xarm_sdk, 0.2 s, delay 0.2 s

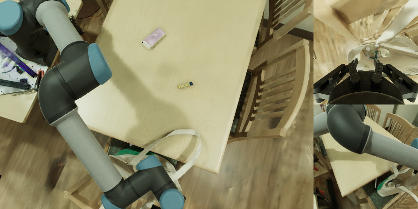R 763 -425 41, 0 0 -100, -100 9 0, 54. Camera 681 -322 1119, -7 21 -97, 95 31 0
arm.set_servo_cartesian([762.7, -424.9, 41.4, 179.8, 0.1, -95.4])
arm.set_gripper_position(543)

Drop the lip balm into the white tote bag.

arm.set_servo_cartesian([762.8, -425.6, 75.0, 179.9, 0.0, -95.4])
arm.set_gripper_position(542)
